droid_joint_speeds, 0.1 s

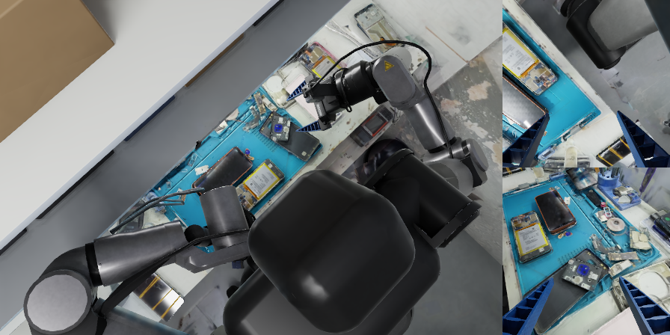R joints 14 -39 -26 -113 90 -84 22, 279 -279 90, 35 66 -67, 88 -47 0, 87. L joints -108 46 -85 -140 -82 -69 -77, 151 58 157, -10 0 -100, -79 61 8, 88. Camera 152 15 1051, 11 -10 -99, -69 -72 0

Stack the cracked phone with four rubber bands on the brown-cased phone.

[0.00, 0.00, 0.00, 0.00, 0.00, 0.00, 0.00, 0.15, 0.19, 0.28, -0.09, 0.02, -0.17, 0.11, 0.55, 0.12]
